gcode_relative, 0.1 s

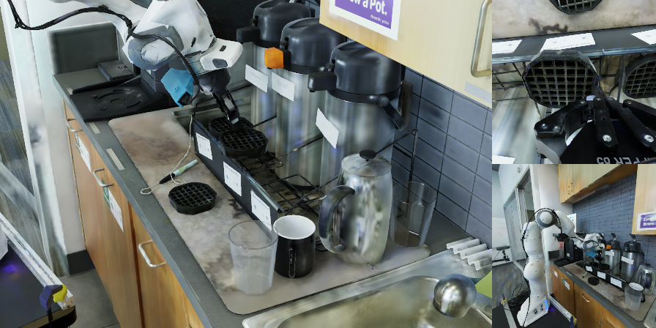R 557 -244 321, 38 -14 -92, 35 94 0, 1. Camera -307 -1317 973, 56 67 -48, 77 -64 -1

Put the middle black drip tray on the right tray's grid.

G91 G1 X-24.5 Y10.8 Z0.2 A-0.2 B0.1 C1.5 S0.0
